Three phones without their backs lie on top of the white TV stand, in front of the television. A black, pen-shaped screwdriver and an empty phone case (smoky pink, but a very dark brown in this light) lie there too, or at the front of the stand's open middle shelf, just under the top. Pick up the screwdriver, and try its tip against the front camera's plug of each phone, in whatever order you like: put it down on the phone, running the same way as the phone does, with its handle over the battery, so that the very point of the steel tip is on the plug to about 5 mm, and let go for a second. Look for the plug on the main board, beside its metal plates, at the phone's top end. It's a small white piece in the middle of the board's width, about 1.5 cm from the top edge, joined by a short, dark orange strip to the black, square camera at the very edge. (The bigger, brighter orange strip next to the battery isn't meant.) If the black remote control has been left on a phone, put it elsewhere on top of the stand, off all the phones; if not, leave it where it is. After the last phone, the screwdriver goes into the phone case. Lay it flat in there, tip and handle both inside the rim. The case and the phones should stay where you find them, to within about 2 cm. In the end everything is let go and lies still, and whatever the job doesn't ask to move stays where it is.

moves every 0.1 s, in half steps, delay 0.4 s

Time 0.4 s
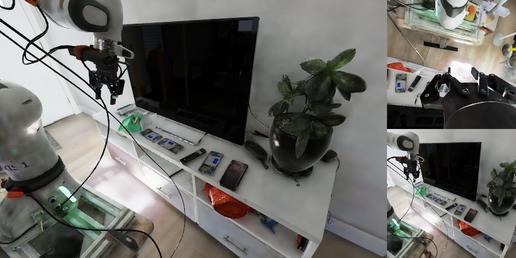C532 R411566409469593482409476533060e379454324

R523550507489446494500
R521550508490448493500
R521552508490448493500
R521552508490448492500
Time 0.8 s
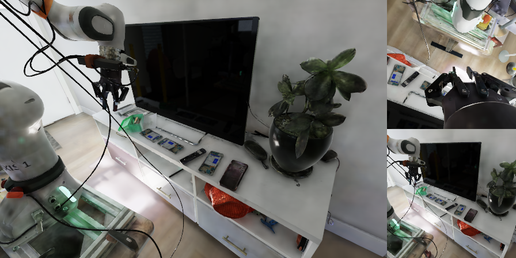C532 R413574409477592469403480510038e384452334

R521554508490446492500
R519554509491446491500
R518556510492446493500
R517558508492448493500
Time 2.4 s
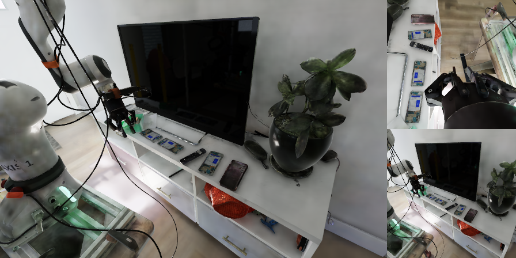C532 R423608412537585461439490421038e392456367

R513580514502454490500
R514584516502454490500
R516588521503456492500
R516594526503456492500
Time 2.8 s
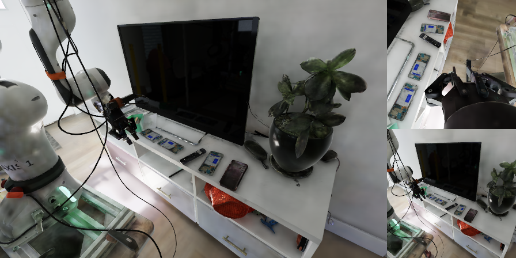C532 R425618413551582472461493408038e395460377

R519600527503456492500
R519604527503456492500
R514580520504468494500
R518580520505470491500
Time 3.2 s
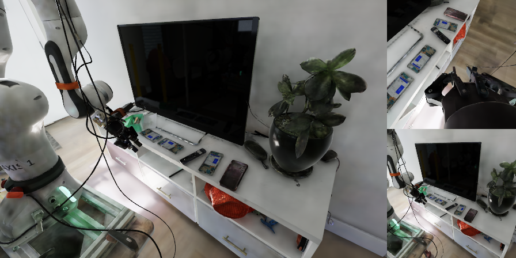C532 R427629415560579487485494401038e397466388

R520582524505468491500
R520572524505470491500
R518582520506470493500
R521588521507468492500
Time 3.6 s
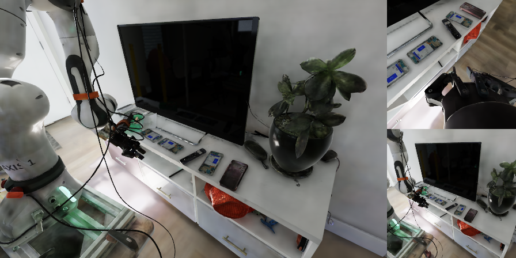C532 R429642417564577500507495400038e399477400

R520586520507470492500
R519594518506470493500
R517598519506468493500
R515596518506468495500
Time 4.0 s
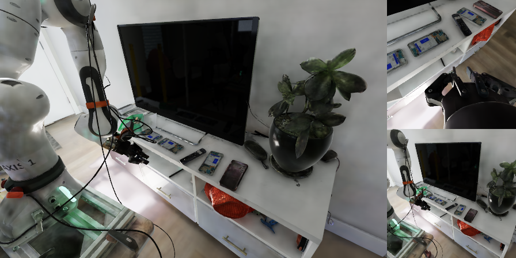C532 R432653419565575512523496403038e400488408

R514598516508468494500
R513598514508468494500
R511592515509470496500
R508570512507478497500
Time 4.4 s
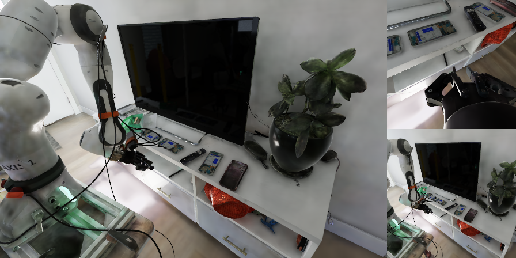C532 R435665422565572524538497408038e401501415

R507560510506480499500
R505550511506482499500
R505542511506484499500e471554513
R503538507506486499500e464550512
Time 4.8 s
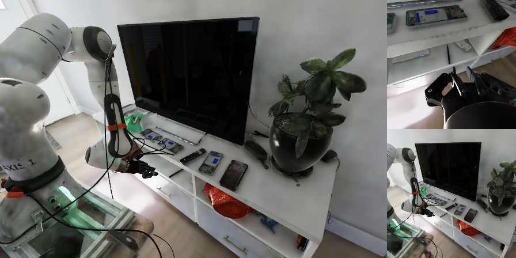C532 R436678423562570536552498415038e402515420

R501532506506486499500
R499528507506488499500
R500524504504490500500
R502522504504490500500e466534507
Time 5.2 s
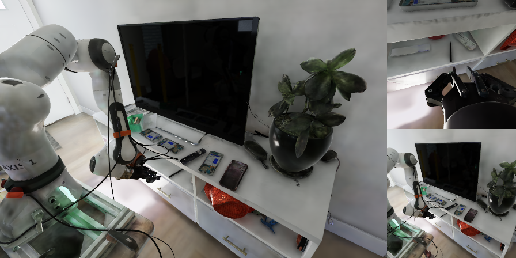C532 R438686424560569542559498419038e401524422

R504522505504490500500e463534506
R502518505504492500500
R499512503505494502500
R499508503503496503500
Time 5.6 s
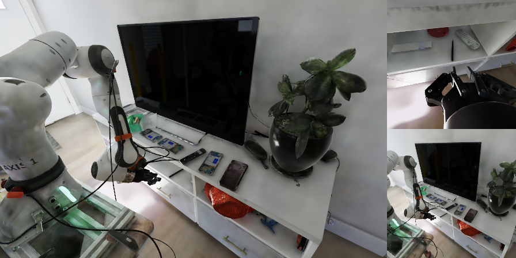C532 R437690425558568545563498422038e397529423

hold
hold
hold
hold
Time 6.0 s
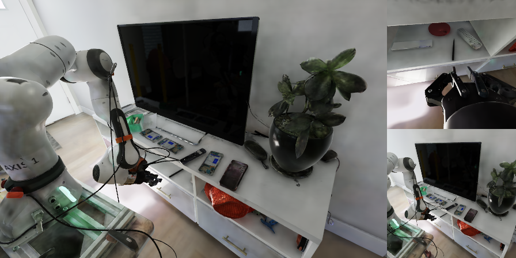C532 R438692425557567548565498424038e394533423

hold
hold
hold
hold
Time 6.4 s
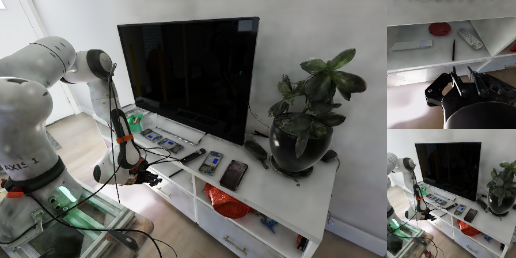C532 R438692425556567548566499425038e394533423

hold
hold
hold
R517510519506502493500
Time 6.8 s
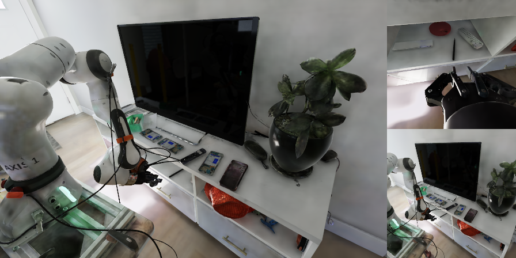C532 R438692425556567549566500425038e393534423

R534524542510504489500
R533526540510506489500
R542536545509508487500e490556498
R547538547509510485500e491562495
R541532538507508486500
R538530540505508487500
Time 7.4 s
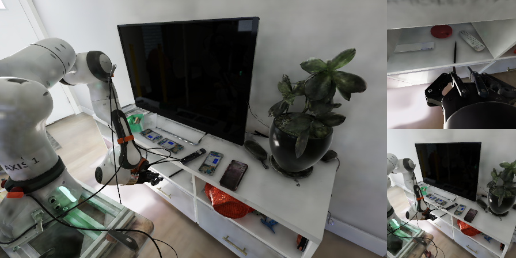C532 R440693429557564552567501426038e393535423

R536526536502508490500
R535524535502508490500
R529520524499506492500
R525518517497508493500
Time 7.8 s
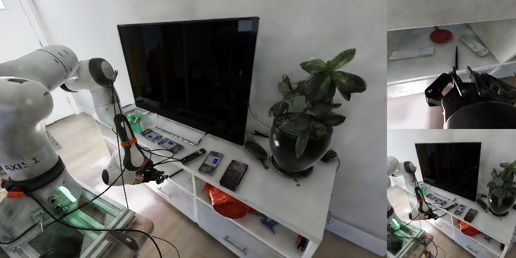C532 R445696436561558554565502424038e393541423

R525518511495508494500
R524516509493508494500
R523516507493508494500
R523516507493508494500
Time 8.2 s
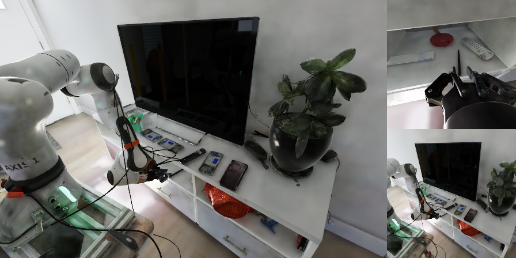C532 R449698442563554556564504424038e393545423

R524518505491510495500
R524518505491510495500
R521516502492510497500
R516514497492508497500
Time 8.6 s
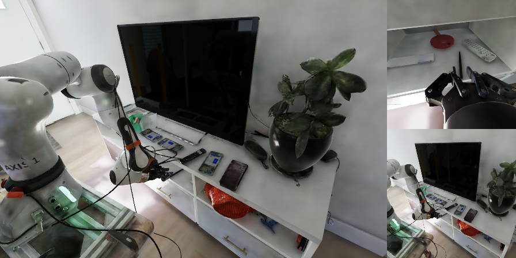C532 R451699445564552556564504423038e393547422

R514512492492508497500
R510512489492508497500
R510512489492508497500
R508510490492508497500
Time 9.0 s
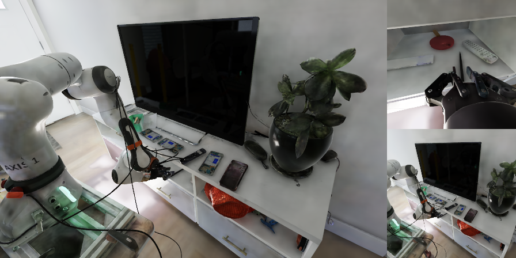C532 R453700447565552556563503423038e394548422

R507510492493506499500
R503506497496504500500
R501504497
hold
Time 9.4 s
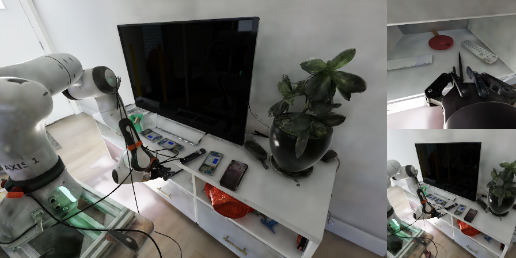C532 R453700446566552554562502422038e394549422

hold
hold
hold
hold
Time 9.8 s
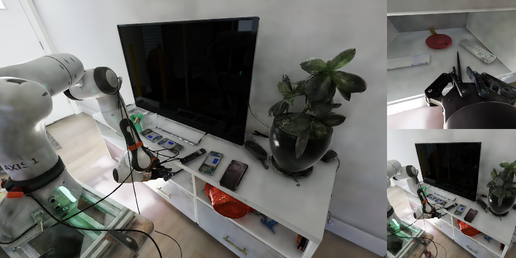C532 R455701446567553552561500421038e395549422

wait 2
R498506501
R497512499
R497518499
R499522498500498500494
R500524500500498500494
R500526500500498500495
R501522502
R503516501
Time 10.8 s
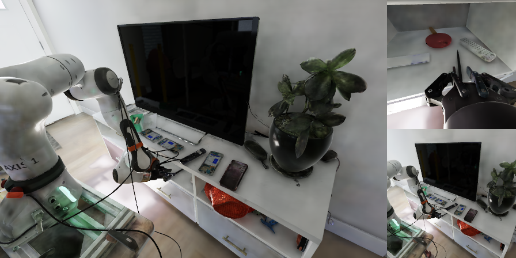C532 R454703445567553552561500421038e396550421

R503512501
R503508501
R503506501
R503504501
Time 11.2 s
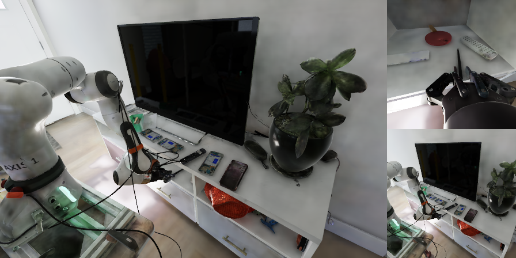C532 R454705445567553552561500421032e395552421

R501504502
hold
hold
hold
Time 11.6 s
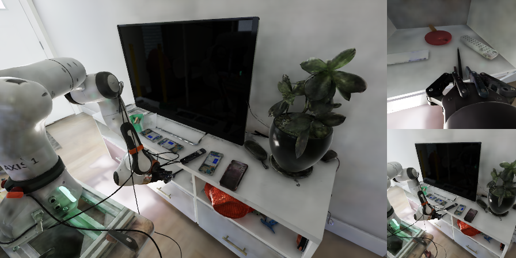C532 R454706445567553552561500421032e396553421

hold
hold
hold
R500500500500500500468
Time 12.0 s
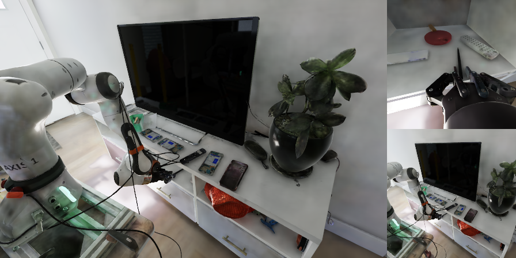C532 R454706445567553552561500421032e396554420

R500500500500500500468
R500500500500500500471
R500500500500500500481
R500500500500500500490
R500500500500500500490
R500500500500500500490
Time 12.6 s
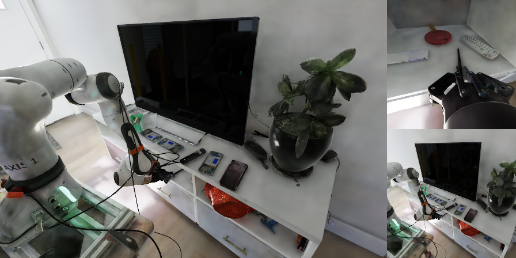C532 R454706445567553552561500421015e396554420

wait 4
R500484500
R500468500
R483454481500508500490
R469444466500514500490
R460440455500518500490
R461438456500516500490
R472444467501512497490
R471432465500524496490
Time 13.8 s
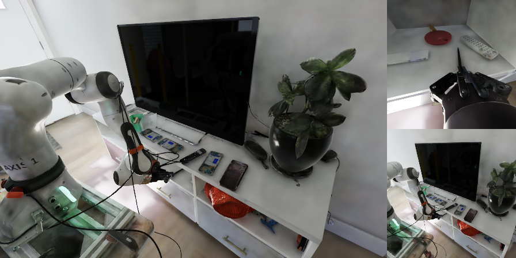C532 R453705445567553551560500420010e396552421

R465422461500536496490
R471430469502530495490e495432509
R480442480501518497490e498446505
R498456486502508495490
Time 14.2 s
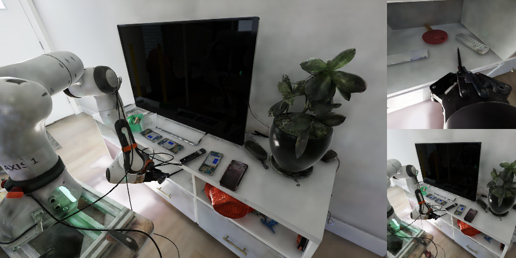C532 R448702439570556544553500415010e395547422

R510466484502506495490
R510472484502504495490
R509472487502504495490
R503476492
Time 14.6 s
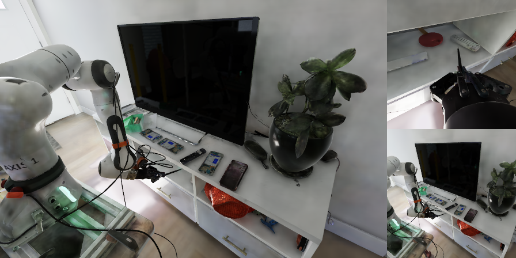C532 R442697437575556535542501409010e394541423

R499482498
R499488503
R499494503
hold
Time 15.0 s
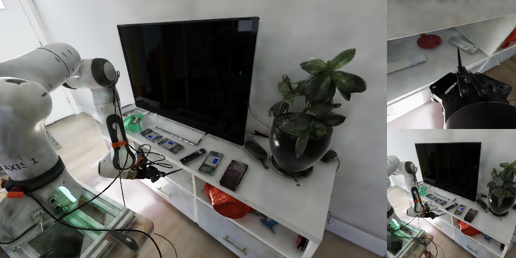C532 R444694435576555534541500409010e394539423

hold
R500504500
R500504500
R498504501
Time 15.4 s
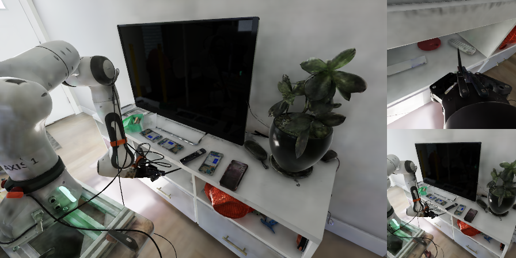C532 R444692435577554534540500408010e394537423

R498504501
R500504500
R500504500
R500504500
R500504500
R500504500
R503504501
R503504501
R503502501
R503502503
R503502503
R502502504
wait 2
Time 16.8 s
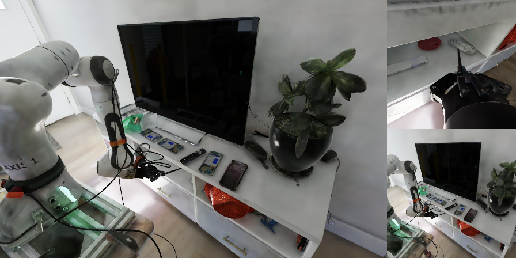C532 R443692434577554534540500408010e394537423

hold
hold
R489484490498516501490
R477468482499532503490
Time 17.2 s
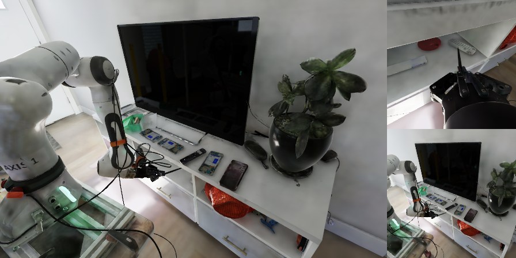C532 R444693435577554534540501408010e394538423

R464454479498544505490
R458444484497550508490
R459438483495552509490
R465434481493552510490
R469436479492552512490
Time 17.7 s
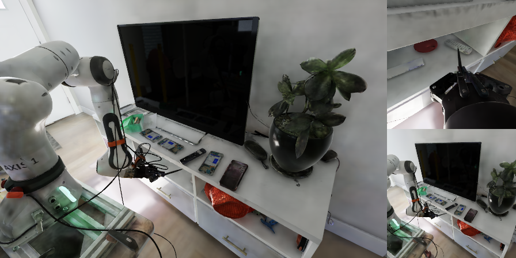C532 R443691432580553527531502405010e394537423

R472438477492554512490
R473440479495554513490
R475440483495552513490
R475440487497552512490
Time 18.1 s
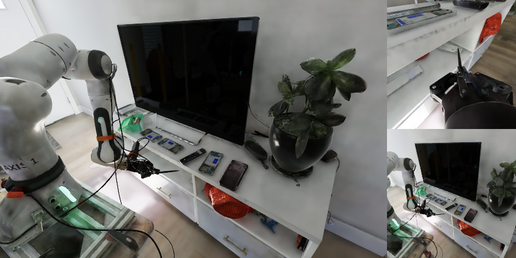C532 R437685431584553506504504400010e394530423

R475440489496552511490
R477440493497552508490
R479440496497550508490
R481442497497550508490
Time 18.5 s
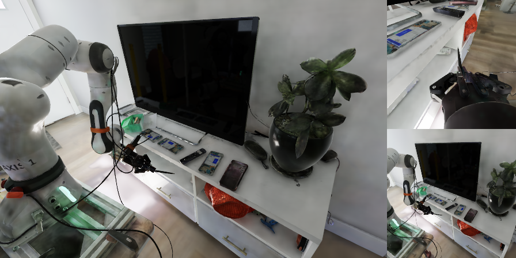C532 R432678428580557482475504403010e399523422

R482442499498550510490
R483442501500552509490
R484442503499552507490e538462478
R484444503499552507490e535466480
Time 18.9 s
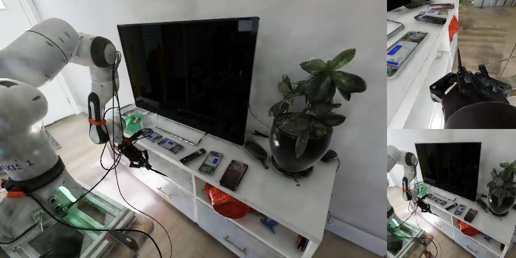C532 R428671426570559461448504414010e404518420

R485446505499550507490
R484446507501550506490
R485448507501550506490
R488450508501552506490
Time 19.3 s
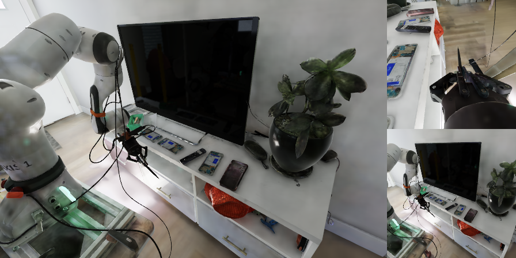C532 R424665425555561443426504433010e408514418

R489452509502554504490
R492456512501554502490
R493460514501554502490
R497464517499554503490
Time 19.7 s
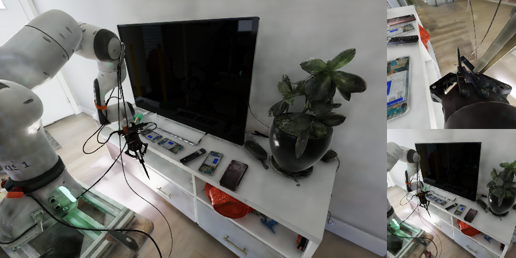C532 R420660425537562431411503455010e412512416

R500466520499554503490
R505470522499554503490
R507474525499556503490
R508478527497556503490
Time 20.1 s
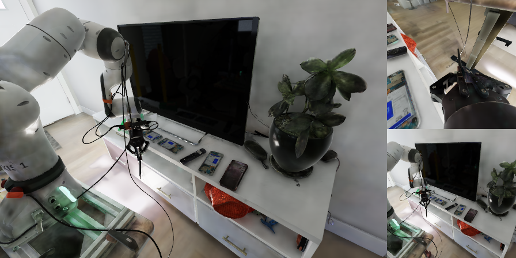C532 R418656426516563424402503482010e417511414

R511480528497556503490
R511482530497556503490
R511484530497556503490e541516479
R512482532498556505490e540514477
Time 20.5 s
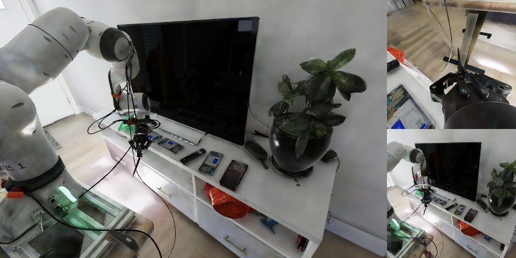C532 R418653428494563423401503510010e422511411

R514482531498556505490
R518482531497554503490
R522482530497554503490
R522482530497554503490
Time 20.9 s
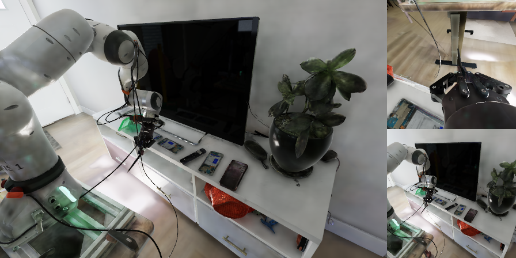C532 R418651432472562427408502538010e428513408

R522480530500556504490
R522480530500556504490
R524482533502556504490
R525484535503556501490
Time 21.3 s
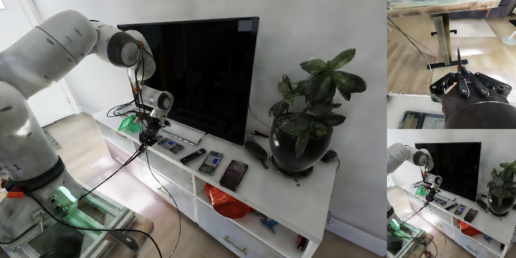C532 R419650437452561438422502563010e433514405

R523482536503556501490
R520480535503556501490
R517478532503556501490
R516476530503556501490
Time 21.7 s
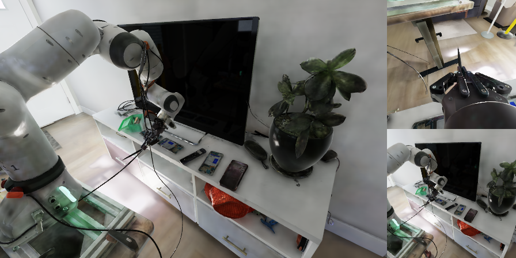C532 R420648441435559453443502582010e439514401

R517474528503556501490
R519470527503554501490
R520470526502554499490
R521470528502554499490e515450456
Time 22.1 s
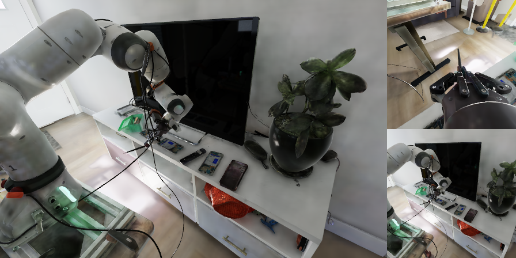C532 R422648447423559474469501595010e443514396

R521470528502556499490
R521472528502554499490
R521474528502554499490
R522476530502554499490
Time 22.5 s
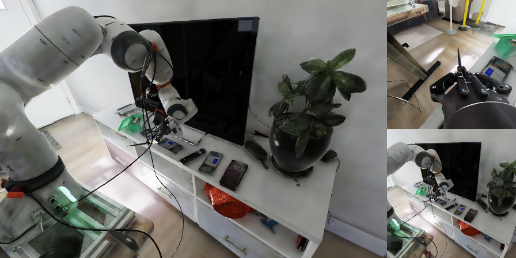C532 R424648453418557497497501600010e447512390

R525478531500554500490
R526482534501554502490
R527486536503552501490
R522486525503538501490
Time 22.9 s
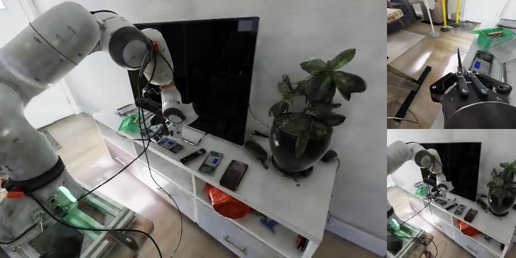C532 R426647460420556521526500597010e449510386

R521492521504528500490
R521498521506520499490
R520502524506518499490
R519502522508514499490
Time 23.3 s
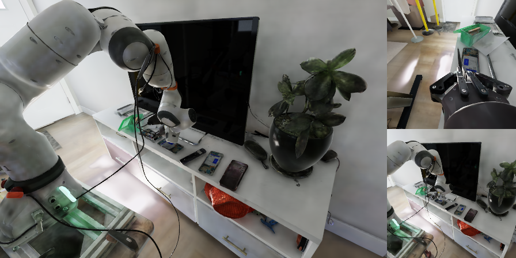C532 R428647467428555542551502586010e452509382

R521502521507512497490
R525500522509512496490
R528498523509512496490
R528498523510510498490
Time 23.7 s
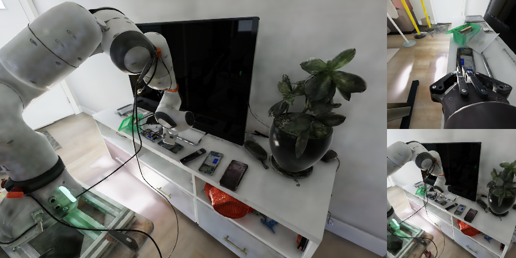C532 R429649470432554549561504579010e453511381

R527498521510508498490
R524496515509506496490
R523494512509504496490
R522490510510502493490
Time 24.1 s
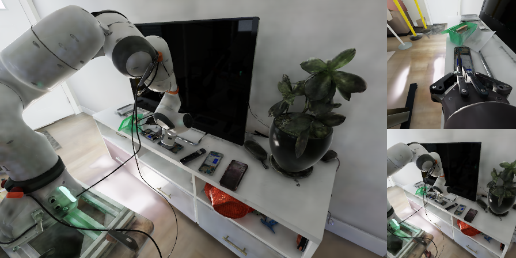C532 R429650472435554553565505576010e453513381

R523488507510502493490
R523488507508502494490
R522488505508502494490e503494492
R519490503507500497490
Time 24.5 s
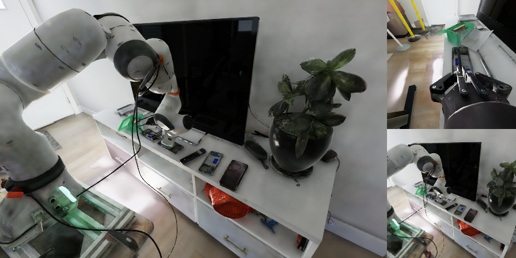C532 R430651473436553555567505574010e454514381

R512492501
R504494500
R498494501
R496494500
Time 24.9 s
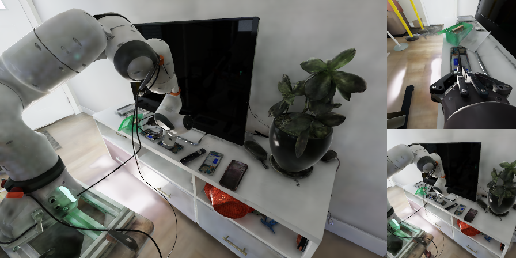C532 R432651474437553557568502573010e454514380

R496496500
R497496497
R497496497
hold
